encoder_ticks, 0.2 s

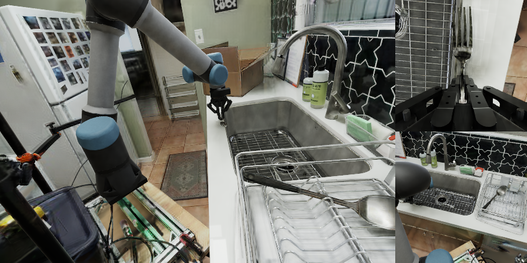R joints -193 -66 112 -136 -90 116, 559 11 32, 0 0 -100, -78 63 0, 5. Camera -112 -623 429, 56 70 -45, 72 -68 -17
-145,1297,3324,501,1024,3372,5

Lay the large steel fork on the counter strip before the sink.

-138,1261,3402,460,1024,3447,0
